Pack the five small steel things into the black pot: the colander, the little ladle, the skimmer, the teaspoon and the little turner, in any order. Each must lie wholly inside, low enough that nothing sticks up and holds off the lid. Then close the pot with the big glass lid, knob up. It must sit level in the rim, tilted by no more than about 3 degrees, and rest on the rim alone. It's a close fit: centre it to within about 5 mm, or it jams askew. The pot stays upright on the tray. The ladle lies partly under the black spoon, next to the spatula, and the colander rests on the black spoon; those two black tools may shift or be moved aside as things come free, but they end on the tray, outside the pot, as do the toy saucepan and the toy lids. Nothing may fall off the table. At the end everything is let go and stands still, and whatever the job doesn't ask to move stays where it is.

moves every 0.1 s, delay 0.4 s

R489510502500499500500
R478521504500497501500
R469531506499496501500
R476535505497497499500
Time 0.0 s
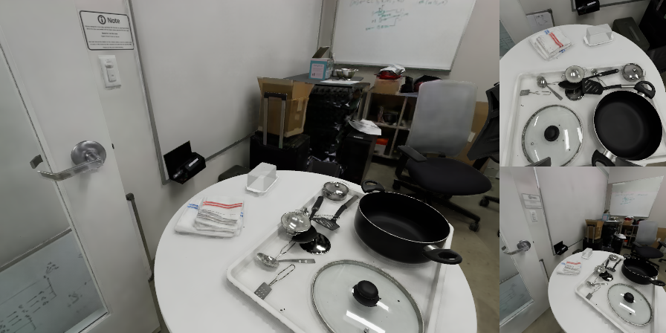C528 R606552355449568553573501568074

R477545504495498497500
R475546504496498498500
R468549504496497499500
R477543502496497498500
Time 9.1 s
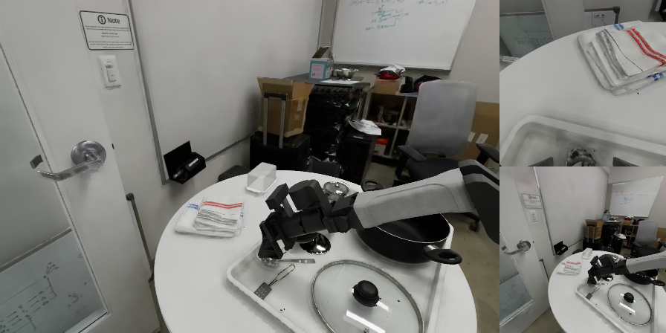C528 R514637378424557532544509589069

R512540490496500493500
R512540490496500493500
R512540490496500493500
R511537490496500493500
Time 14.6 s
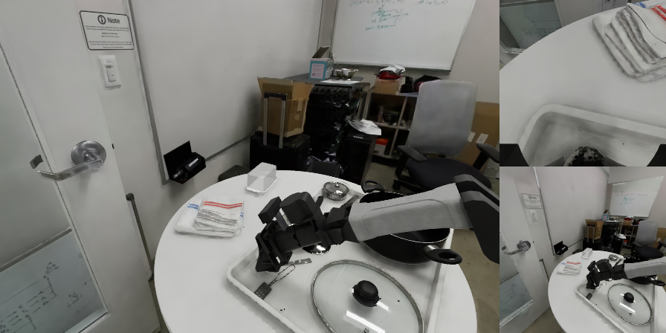C528 R511642369425561526542514589043

R513427513505507503490
R531440517503510501490
R542460522502513500490
R543472528502514502490
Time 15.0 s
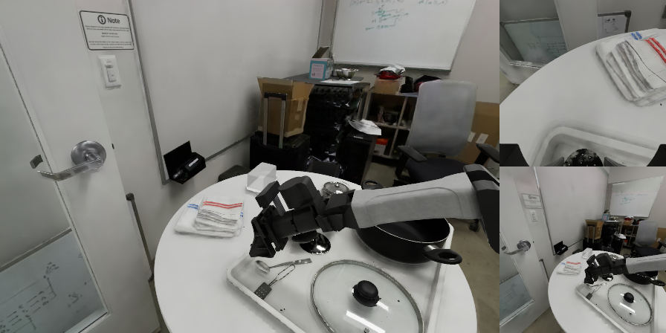C528 R506627370421555528542513590043

R543479535503515503490
R544479536504515503490
R542475535504515504490
R539469532505514505490
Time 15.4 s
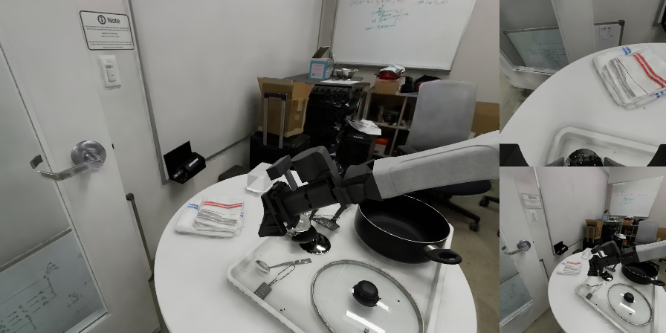C528 R513611369424557531545513588043

R537465531506513506490
R538466531506513506490
R540470531506514505490
R542475531505514505490
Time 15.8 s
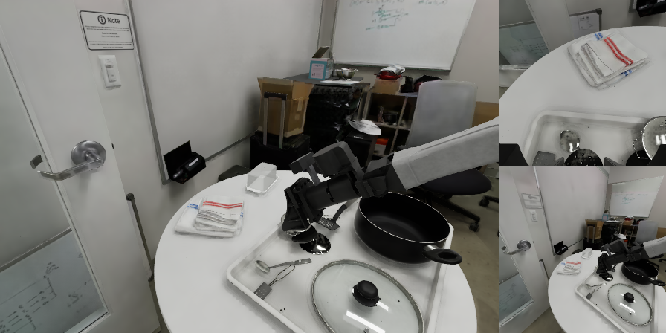C528 R529612375430561537556514582043

R544479530505514504490
R545482530505513503490
R545483529504513503490
R545484528504513502490
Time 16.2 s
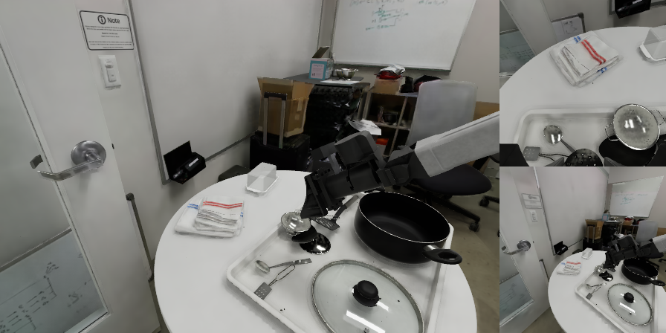C528 R541607381433560544563515576043

R545484527504513502490
R532485522505510502490
R533488520505510501490
R536490519504510500490
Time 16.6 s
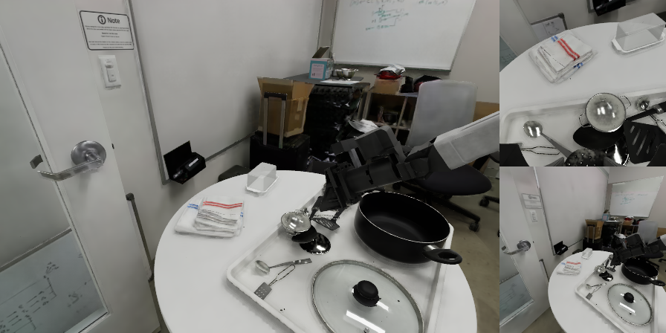C528 R555606386439562549571516568043

R545493518503511499490
R537491519503510500490
R539492518503510499490
R540493517502510499490
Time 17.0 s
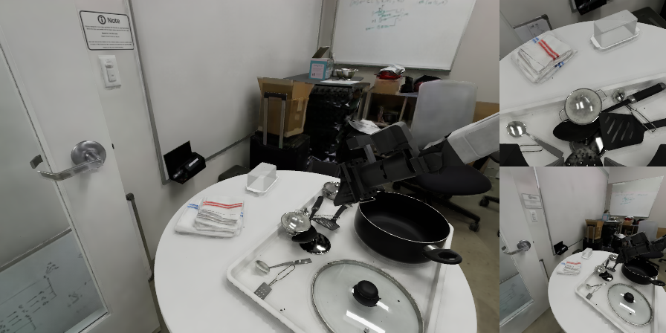C528 R566606390443563553576517562043

R547495514501511498490
R539495513501510498490
R541496512501510497490
R542498510500509497490
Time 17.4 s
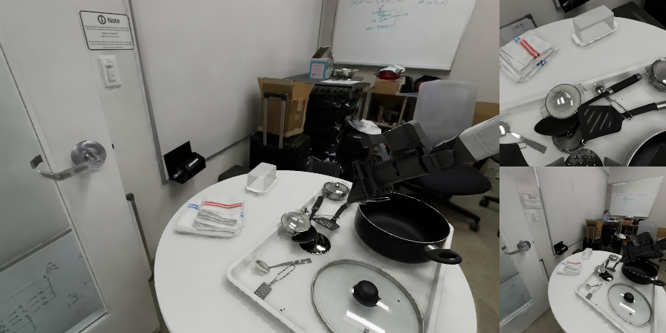C528 R577606394448565556581517556043

R548501508498510496490
R543501508498509496490
R539501507499508496490
R532500503499506496490
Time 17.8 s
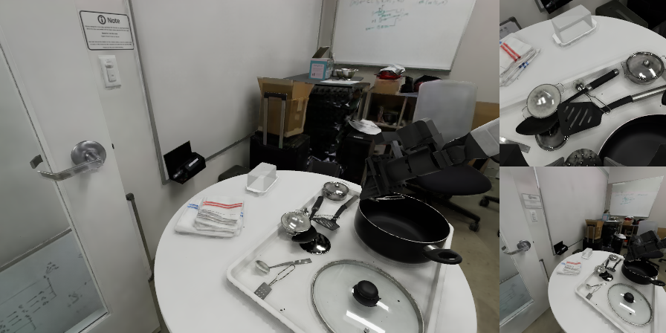C528 R587606398454566559586517549043

R530500501499505496490
R528499501499505497490
R526499501500505497490
R523499500500504497490
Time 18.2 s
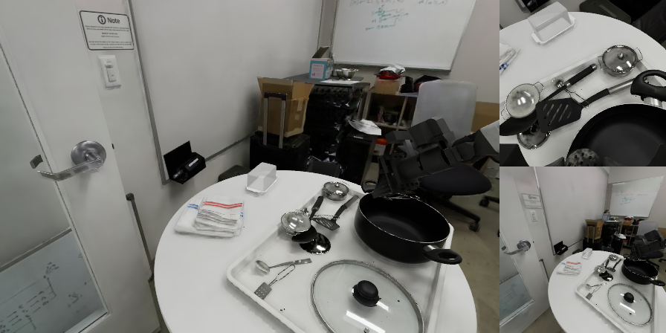C528 R598607401460569560590516541043

R520499500500503497490
R519499500500503497490
R520498500501503497490
R520498500501503497490
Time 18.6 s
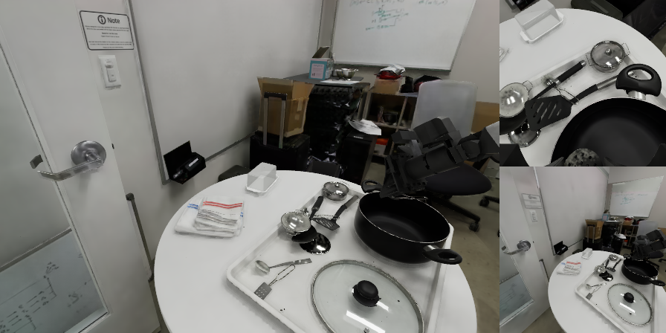C528 R604607402463571560592516537043

R517497500501502497490
R514497500501502498490
R511497499
R510496499
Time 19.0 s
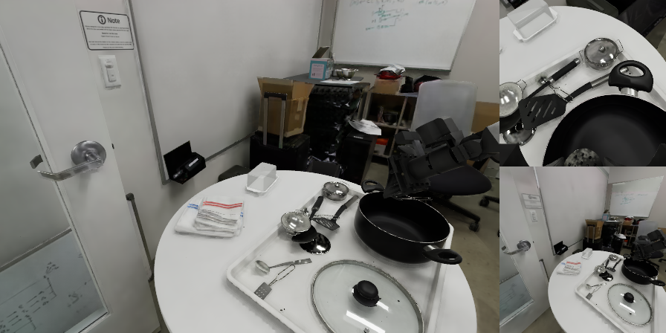C528 R607608402465572560593516534043

R510496499
R510496499
R508497500
R506498501
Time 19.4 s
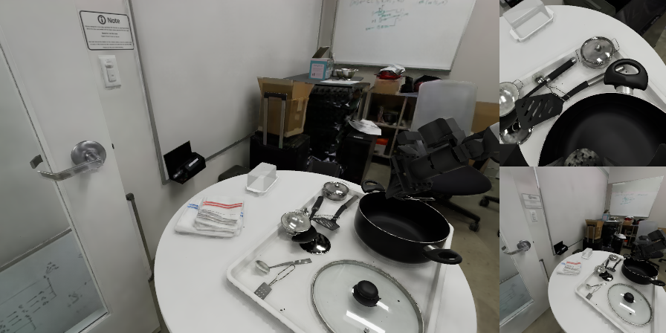C528 R608608402466573560593516533043

R503501501
R502502500
hold
hold
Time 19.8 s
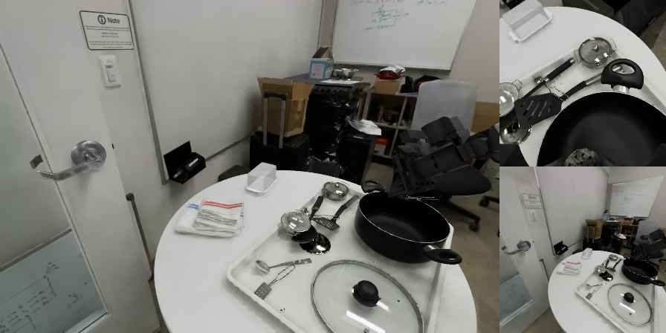C528 R610607402467572560593516533043

R500499502
R500499502
R500499502
R500499502
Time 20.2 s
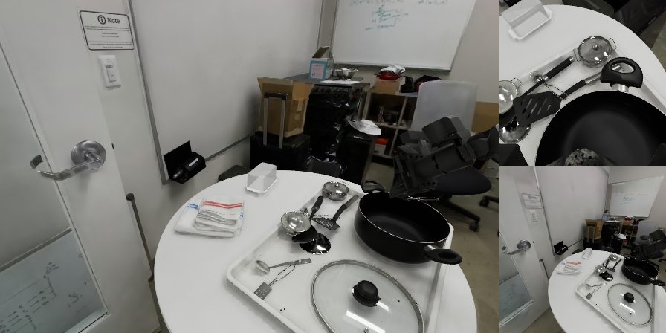C528 R610607401467573560593515533043

R500499502
R499499502
R499499502
R499499502
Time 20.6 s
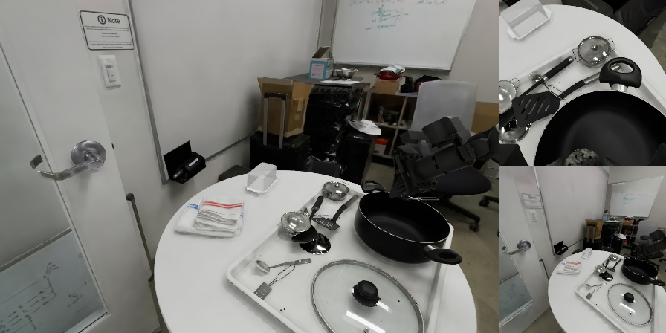C528 R610607401467573560593514533043

hold
R499499502
R499499502
hold
R499499502
hold
R500513503
R501528505
R502543504
R503561499497500498490
R505558492495499497490
R504557490495499498490
R503553493
R501544496
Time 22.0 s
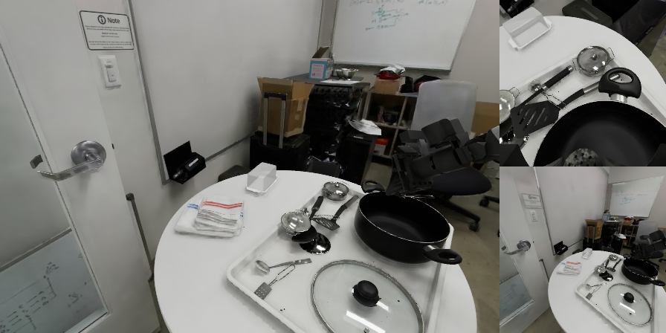C528 R610610405466569564593515533043

R502548492
R503546490497499499490
R502545491
R503539489497499498490
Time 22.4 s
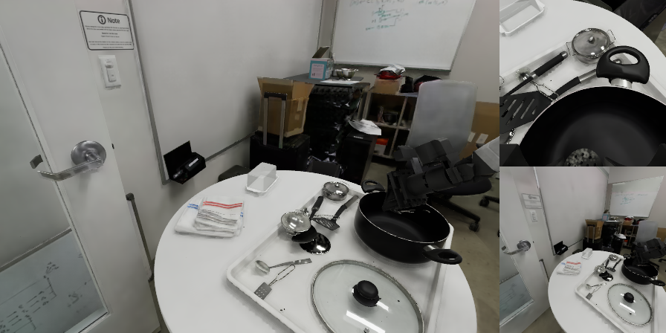C528 R610623405467570563593514533043

R504536488496499498490
R503532489497499498490
R503532489497499499490
R504533488496499498490
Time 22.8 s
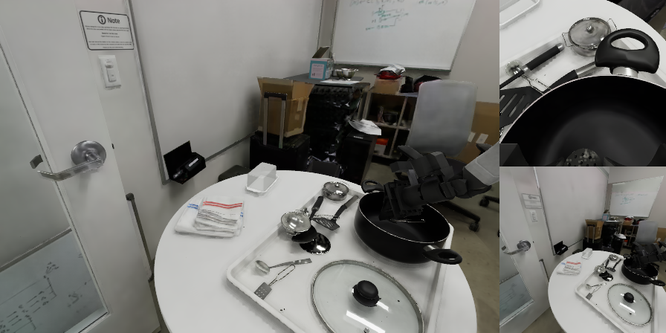C528 R610632405467570564593514533043

R504532487495499498490
R505531486495499498490
R504530487495499498490
R504529487496499498490
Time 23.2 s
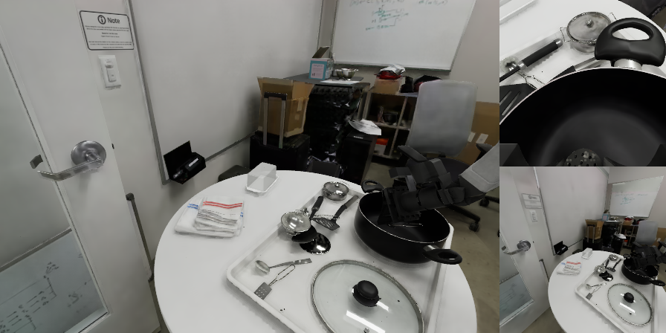C528 R610635405467569564593514533043

R504528487496499498490
R504525487496499498516
R504523487495499498516
R504522487495499498515
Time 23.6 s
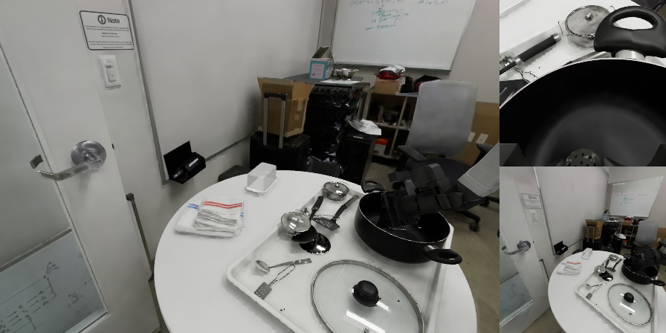C528 R611639404467569564593514533043

R504522486495499498500
R504522486495499498500
R504520487495499498500
R503514489496499498500
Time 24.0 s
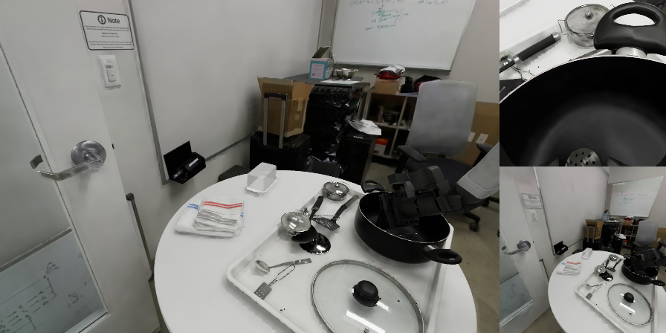C528 R610640405466569565593514533058

R501506494
R499501498
hold
hold
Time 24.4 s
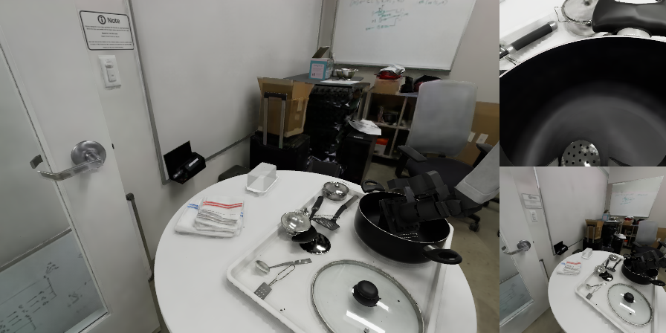C528 R612644402467571562593514533057

hold
R500484499
R500467499
R500443499
R498419504
R495427510504500502500
R493428507503500502500
R492435498
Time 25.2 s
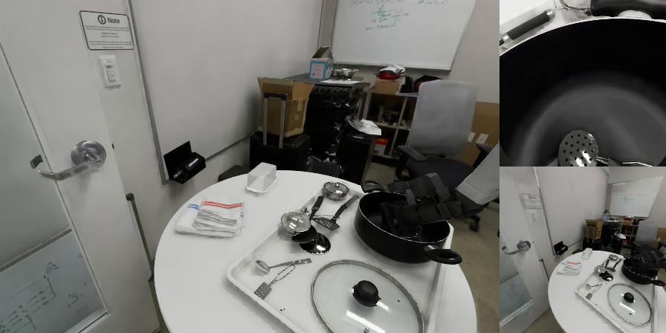C528 R613644399469574559594513533057

R482448490500493500500
R467450492505486503500
R455461491508480505500
R449472488508477506500
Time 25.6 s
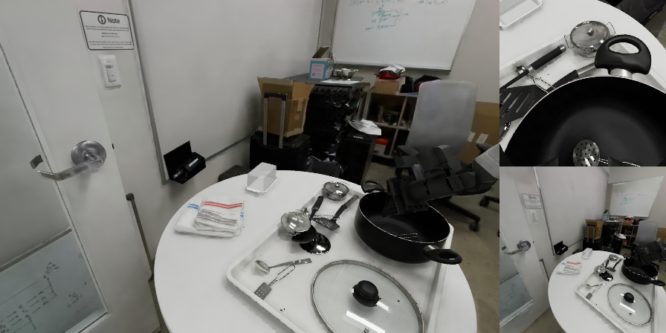C528 R612624402468572562593513533057

R456475492507481506500
R454476494509481507500
R450476497511480508500
R453477500511482508500
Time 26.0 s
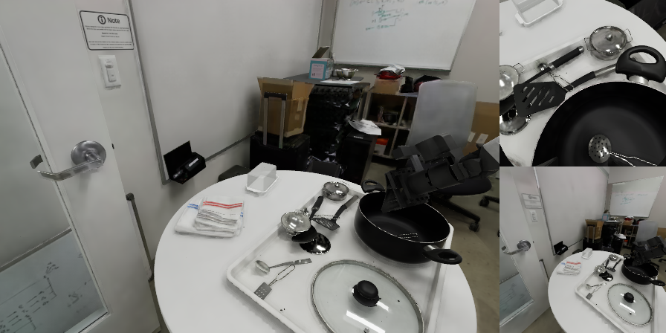C528 R605617397461572558589513544057

R449481498510481509500
R448486497510480508500
R453490497509482508500
R451492495508483507500
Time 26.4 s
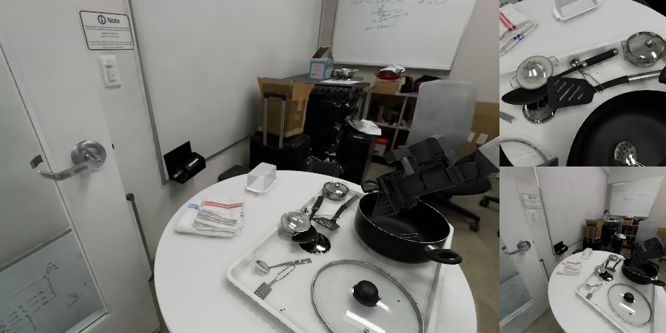C528 R594616392450569552579513560057

R449493494508485507500
R445492495508486507500
R453490496507488507500
R454492496507489507500
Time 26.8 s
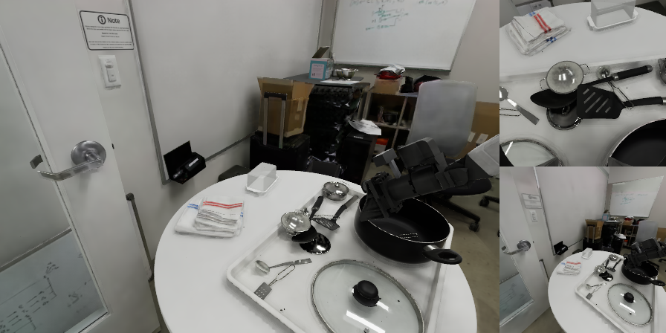C528 R583616388439565546567512573057

R454495496507489507500
R449498495507488507500
R456496494506489507500
R455496492505489507500
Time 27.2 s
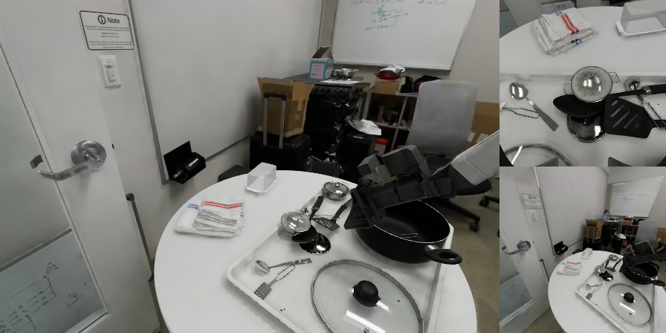C528 R570619384432562539557511581057

R454495493506489507500
R448497494507488507500
R456496493506489507500
R456497490505488507500
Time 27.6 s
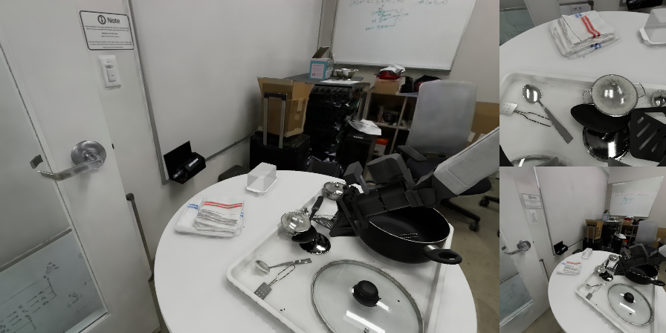C528 R560622381428560534549509587057

R455498490505488506500
R449499491505488507500
R457497490504489506500
R459500486504488505500
